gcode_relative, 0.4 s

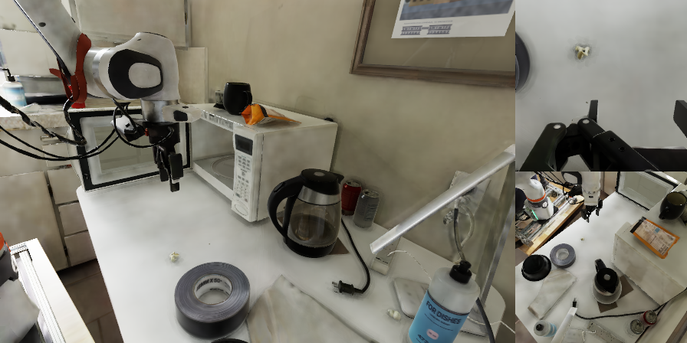R 372 78 180, 1 -5 -100, 18 98 -5, 74. Camera 69 -478 483, 70 60 -39, 67 -74 7

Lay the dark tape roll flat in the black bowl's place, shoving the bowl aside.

G91 G1 X-3.1 Y-44.4 Z-15.1 A0.8 B1.1 C-4.1 S73.7
